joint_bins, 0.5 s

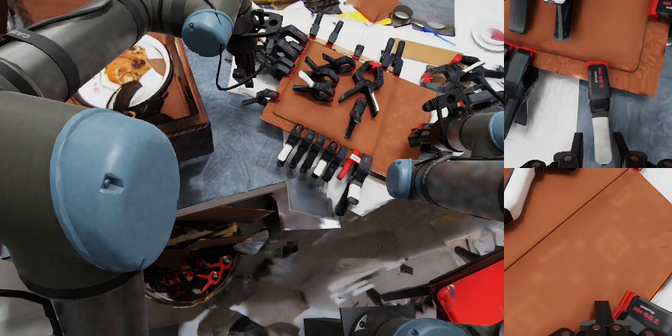R joints -97 -107 -138 4 95 -27, 494 -483 40, 53 1 -85, 30 -94 18, 0. L joints -105 -122 -81 -66 80 89, 621 -48 112, -4 -18 -98, -97 24 0, 29. Camera 82 -17 768, 41 -3 -91, -4 -100 2

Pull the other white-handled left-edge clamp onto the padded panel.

128 128 128 128 128 128 0 131 129 124 131 124 129 82
